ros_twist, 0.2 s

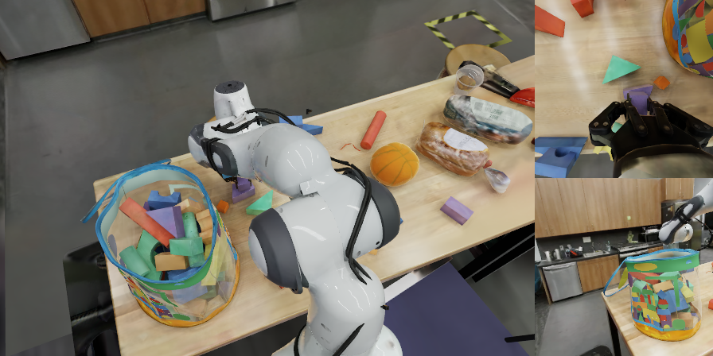R 528 -100 62, -17 5 -98, 30 95 0, 31. Camera 3 147 1031, 44 -28 -85, -54 -84 0

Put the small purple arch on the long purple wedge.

twist: {linear: {x: 0.000, y: 0.003, z: -0.001}, angular: {x: 0.00, y: 0.00, z: 0.00}}
gripper: {position: 0.000}
